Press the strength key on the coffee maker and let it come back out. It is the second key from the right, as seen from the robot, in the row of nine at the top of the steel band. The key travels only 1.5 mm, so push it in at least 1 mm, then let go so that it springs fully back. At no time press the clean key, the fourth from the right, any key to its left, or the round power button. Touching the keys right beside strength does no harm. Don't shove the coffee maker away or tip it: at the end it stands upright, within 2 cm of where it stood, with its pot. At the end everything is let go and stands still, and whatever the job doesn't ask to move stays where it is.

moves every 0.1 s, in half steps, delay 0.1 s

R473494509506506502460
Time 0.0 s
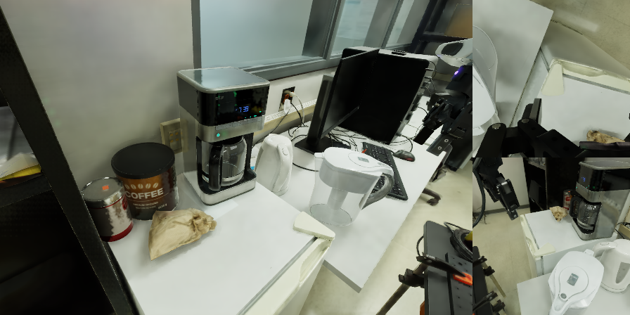C534 R602559351471595488460477411087e702471273

R446486517509512504460
R399476533517524507460
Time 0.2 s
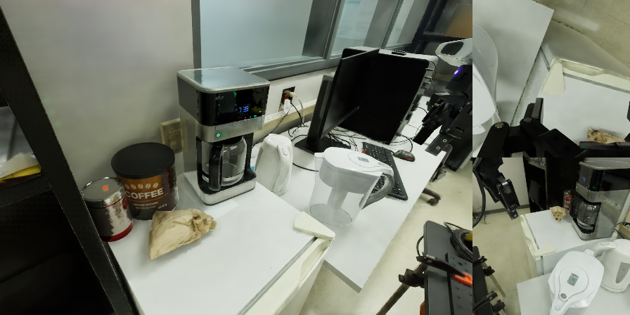C534 R601559352471595490459478411080e702471273

R361470541522532509460
R336466549524536510460
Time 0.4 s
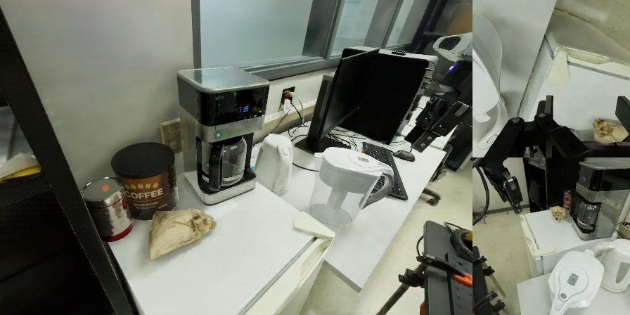C534 R595557354468595497455482413061e700470274

R326468553524538510460
R321472560524538510460
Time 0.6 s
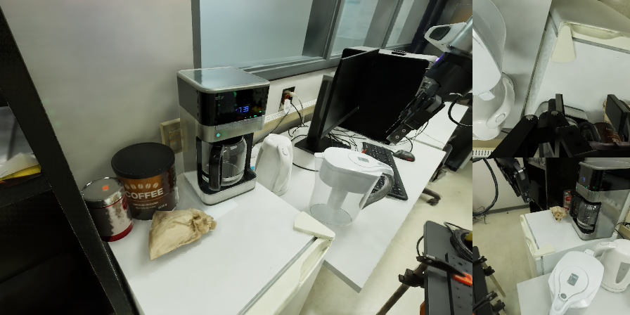C534 R584554357465594507447487416043e694467276

R321474566524538510461
R326480575525540508471
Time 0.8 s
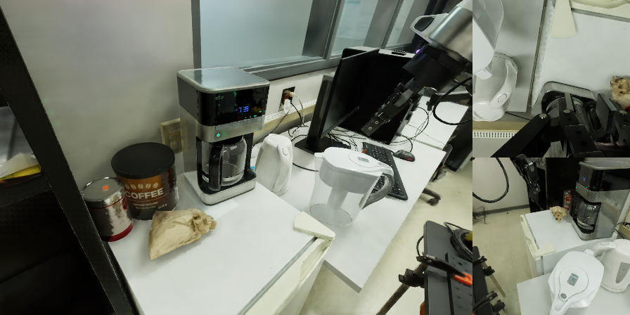C534 R571551360463591516440490420025e686464278

R329484583527540509480
R327492588526540510489
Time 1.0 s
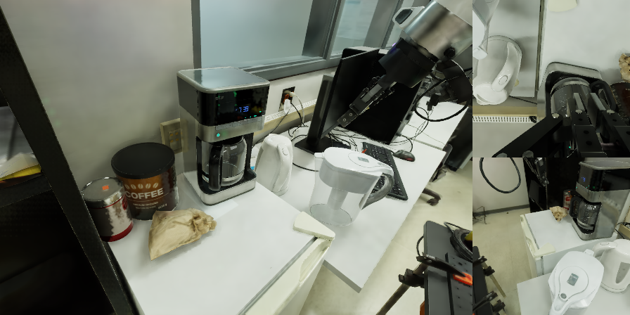C534 R559549364463589527433494426006e676462281

R326496590525540512500
R340508587523536513500
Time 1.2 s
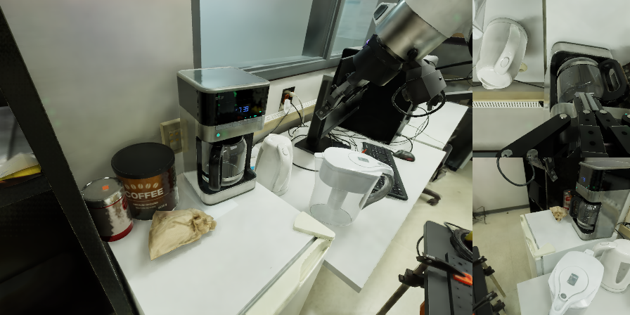C534 R547548369465586537426499433000e665461285

R356518585518532514500
R389524572511522511500
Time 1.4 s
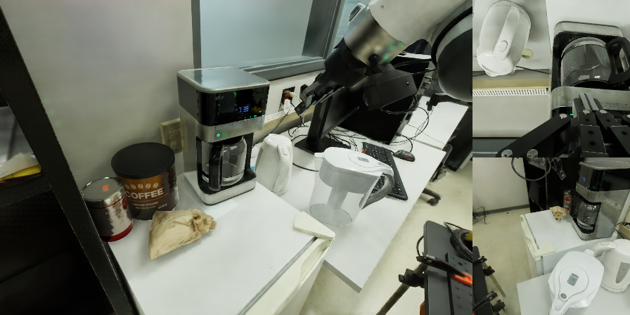C534 R539549372467583544421501438000e658461290

R419526562505514509500
R452516545503508503500
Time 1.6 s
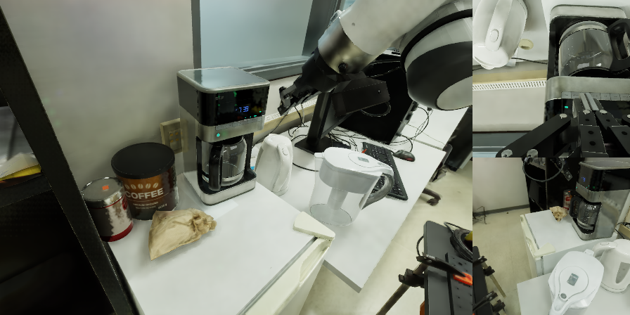C534 R529552378466580550418501443000e650462299

R472504532502506501500
R486494520
